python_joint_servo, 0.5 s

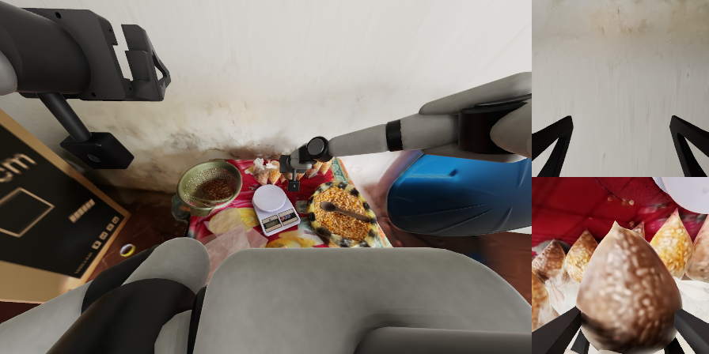R joints -80 30 -96 -92 -55 -3 -46, 552 -55 127, 57 -2 -82, 3 100 0, 54. L joints 41 80 134 -130 9 -64 -73, 319 251 522, 95 1 -33, -1 100 1, 89. Torso joints 549. Base. Camera 62 60 575, 70 -1 -72, -1 -100 1
right.servo_j([-1.389, 0.517, -1.668, -1.603, -0.959, -0.047, -0.795])
right.gripper.move(0.054)
left.servo_j([0.708, 1.399, 2.347, -2.275, 0.164, -1.115, -1.267])
left.gripper.move(0.089)
torso.move(0.549)
base.move(0.000, 0.000, 0.000)

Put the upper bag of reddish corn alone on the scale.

right.servo_j([-1.331, 0.326, -1.736, -1.823, -0.888, 0.480, -1.217])
right.gripper.move(0.013)
